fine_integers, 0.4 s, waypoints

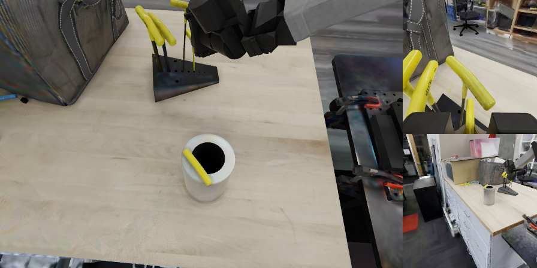R 527 -191 151, 49 -76 -43, -85 -53 -3, 10. Camera 483 277 574, 3 -46 -89, -100 -7 1
52658,-19130,15050,20020,-11327,12918,958

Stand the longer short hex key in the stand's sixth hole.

52906,-19596,13092,20359,-11292,12510,0
